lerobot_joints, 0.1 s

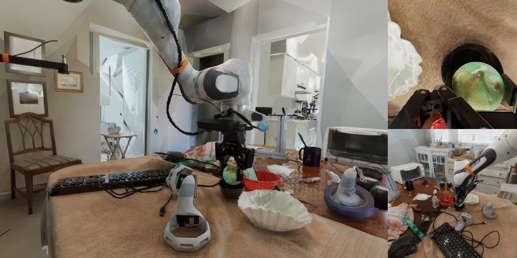R joints 19 39 -25 -100 20 134 -9, 663 -29 73, 0 0 -100, 10 99 0, 62. Camera 172 -384 267, 67 74 -9, 74 -67 3
{"j1.pos": 19.2, "j2.pos": 39.1, "j3.pos": -24.5, "j4.pos": -99.8, "j5.pos": 20.0, "j6.pos": 134.5, "j7.pos": -8.8, "grip.pos": 70}

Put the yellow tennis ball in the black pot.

{"j1.pos": 18.7, "j2.pos": 39.6, "j3.pos": -23.9, "j4.pos": -100.3, "j5.pos": 20.4, "j6.pos": 135.5, "j7.pos": -10.1, "grip.pos": 25}
